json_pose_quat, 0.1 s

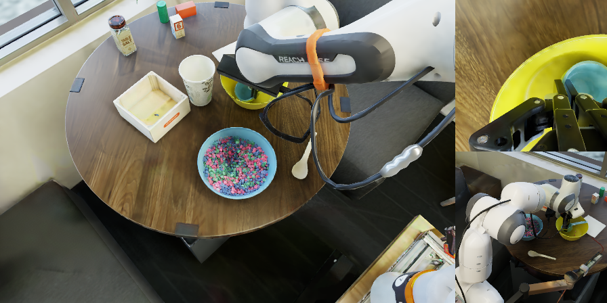R 594 -40 44, 3 -1 -100, 92 39 2, 5. Camera 264 332 666, 35 -30 -89, -64 -77 0
{"arm": {"position": [0.594, -0.040, 0.044], "rotation": [0.014, 0.554, 0.832, 0.004], "gripper": 0.005}}

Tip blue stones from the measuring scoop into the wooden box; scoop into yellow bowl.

{"arm": {"position": [0.591, -0.041, 0.045], "rotation": [0.015, 0.557, 0.830, 0.012], "gripper": 0.000}}
